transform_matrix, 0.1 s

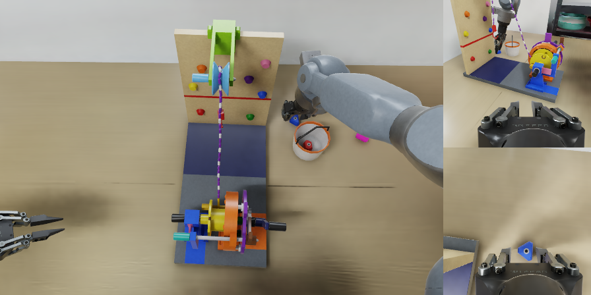R 689 -199 15, 25 2 -97, 8 -100 0, 41. L 343 331 178, 30 -84 -46, -94 -35 3, 21. Camera 152 1 913, 45 0 -90, 0 -100 0
right matrix: 0.965 0.084 0.247 0.689 0.081 -0.996 0.024 -0.199 0.249 -0.003 -0.969 0.015; gripper: 0.041
left matrix: 0.180 -0.938 0.296 0.343 -0.422 -0.346 -0.838 0.331 0.889 0.026 -0.458 0.178; gripper: 0.021

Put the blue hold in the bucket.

right matrix: 0.966 0.092 0.240 0.690 0.089 -0.996 0.025 -0.201 0.241 -0.003 -0.970 0.014; gripper: 0.000
left matrix: 0.180 -0.939 0.294 0.343 -0.424 -0.344 -0.838 0.331 0.888 0.026 -0.460 0.178; gripper: 0.020
